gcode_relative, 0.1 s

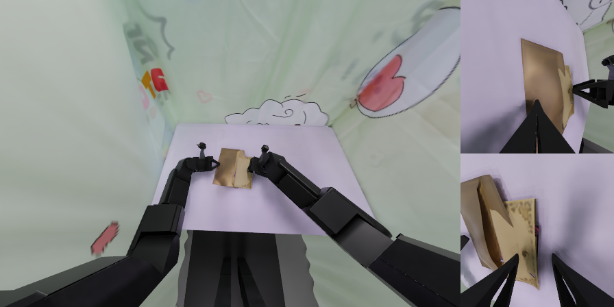R 467 -89 22, 14 31 -94, -18 -93 -33, 53. L 506 92 20, 31 -73 -61, -22 -68 70, 0. Base. Camera 218 27 629, 50 0 -87, 0 -100 0

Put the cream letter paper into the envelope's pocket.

T1 G91 G1 X0.6 Y0.2 Z0.4 A0.0 B0.0 C0.0 S54.0
T2 G91 G1 X0.6 Y0.0 Z0.0
